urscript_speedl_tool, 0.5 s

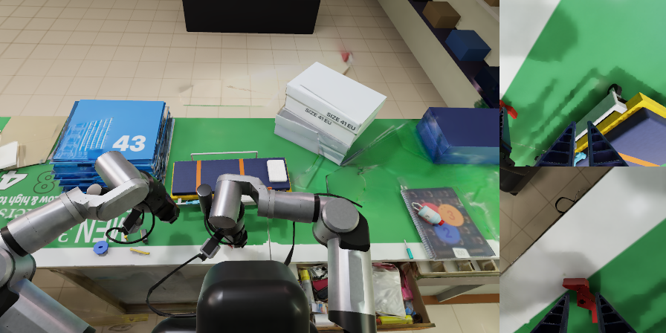R -27 896 356, -2 100 -4, -78 1 63, 26. L -193 798 411, 18 96 20, -65 -4 76, 13. Camera 922, 3 81 59, 100 -4 0

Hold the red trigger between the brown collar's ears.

speedl(in_tool([0.000, 0.001, 0.013, 0.01, -0.01, 0.00]), a=5) # right
rq_move(255) # right
speedl(in_tool([0.000, 0.000, 0.000, 0.00, 0.00, 0.00]), a=5) # left
rq_move(226) # left
